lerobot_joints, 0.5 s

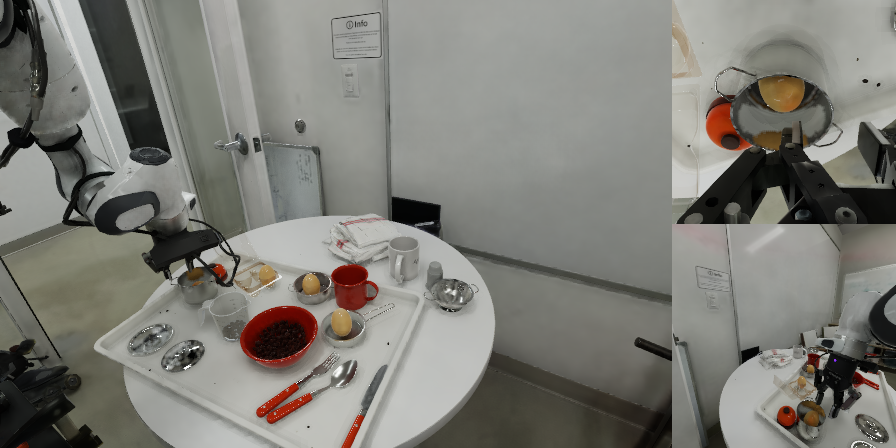R joints 4 37 19 -123 25 171 -75, 544 259 115, 11 33 -94, -94 35 1, 42. Camera 149 -517 598, 72 52 -46, 54 -84 -9
{"j1.pos": 3.9, "j2.pos": 37.3, "j3.pos": 19.4, "j4.pos": -123.3, "j5.pos": 25.0, "j6.pos": 171.2, "j7.pos": -75.3, "grip.pos": 49}

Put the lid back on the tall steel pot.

{"j1.pos": 28.6, "j2.pos": 28.6, "j3.pos": -0.2, "j4.pos": -134.3, "j5.pos": 18.8, "j6.pos": 167.7, "j7.pos": -51.9, "grip.pos": 38}
